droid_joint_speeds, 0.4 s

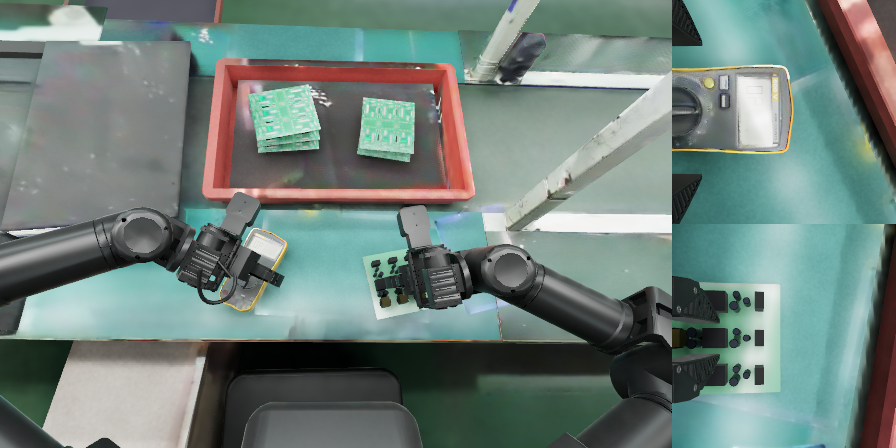R joints -58 -64 68 -129 -147 37 -79, 339 -183 51, 17 4 -99, 20 -98 -1, 30. L joints 77 123 69 -121 148 44 59, 362 147 55, 13 -6 -99, -42 -91 0, 108. Camera 165 7 869, 35 -5 -94, 0 -100 5

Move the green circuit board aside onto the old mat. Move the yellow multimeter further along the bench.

[0.01, 0.01, 0.03, 0.01, 0.04, -0.01, 0.03, 0.73, 0.03, 0.00, -0.01, 0.00, -0.04, -0.02, -0.02, 0.00]
